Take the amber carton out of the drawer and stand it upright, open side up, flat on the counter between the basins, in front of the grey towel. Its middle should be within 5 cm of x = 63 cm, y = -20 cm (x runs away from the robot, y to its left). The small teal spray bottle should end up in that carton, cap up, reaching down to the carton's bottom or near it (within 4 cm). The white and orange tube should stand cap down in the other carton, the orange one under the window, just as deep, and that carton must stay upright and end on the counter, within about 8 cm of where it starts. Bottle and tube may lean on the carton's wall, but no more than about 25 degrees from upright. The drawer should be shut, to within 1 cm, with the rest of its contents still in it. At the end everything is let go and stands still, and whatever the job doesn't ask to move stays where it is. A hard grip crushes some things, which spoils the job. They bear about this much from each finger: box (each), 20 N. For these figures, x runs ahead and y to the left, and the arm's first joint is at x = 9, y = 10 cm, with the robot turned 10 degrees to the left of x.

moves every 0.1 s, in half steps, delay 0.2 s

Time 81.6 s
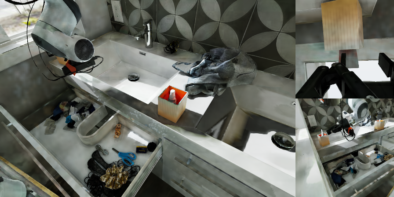C544 R384585429435531570425493434054e390479308

R445510386481530498500
R446510389481530498500
R447512392476528500500
R445514395475526502500
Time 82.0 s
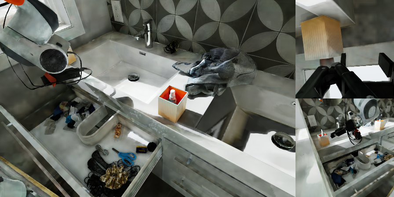C544 R377588416446537576416487447054e379475296

R447512400475524502500
R447516405472522503500
R445520409470520504500
R449518419472516503500
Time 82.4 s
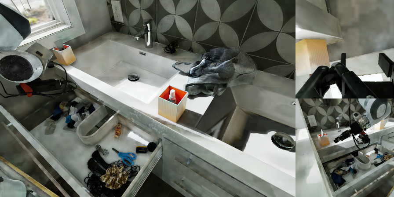C544 R368592403455547576411478461054e370474284

R448520423471516504500
R449524425471516506500
R454524432472514507500e494508442
R452526432471514506500e503508451
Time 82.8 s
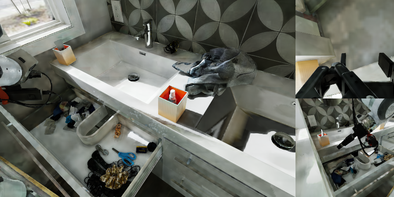C544 R358597391459559570409469474054e365475273

R450530433468514507500
R453526439471514506500
R451530435471514506500
R448532432469514505500
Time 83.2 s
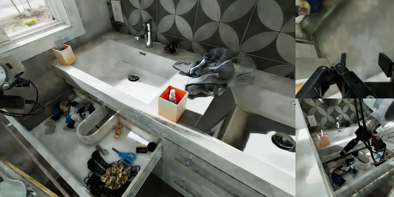C544 R351602384461567563409462484054e365475269

R452530436471514506500
R451534435469514505500
R449538434466514506500
R453538439469512505500
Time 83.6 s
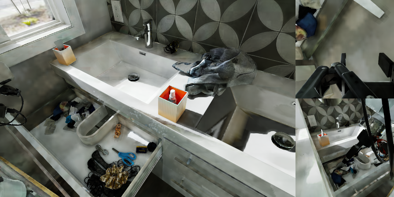C544 R343605375462574555410457497054e367475268

R452542436467510505500
R451544435464510506500
R455542440465510504500e515492544
R453544439465512504500
